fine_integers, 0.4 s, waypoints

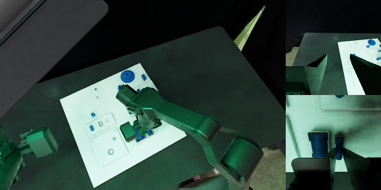R 323 -84 36, -1 -1 -100, 12 -99 1, 11. L 353 243 282, 75 -1 -66, 0 -100 1, 50. Camera 131 -8 757, 41 -14 -90, -36 -93 -2
32332,-8404,3624,31261,1848,-151,1058,35261,24291,28221,28537,31,12968,5035

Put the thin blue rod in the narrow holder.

32302,-8405,2888,31266,1880,-81,0,35245,24313,28236,28540,28,12962,5008
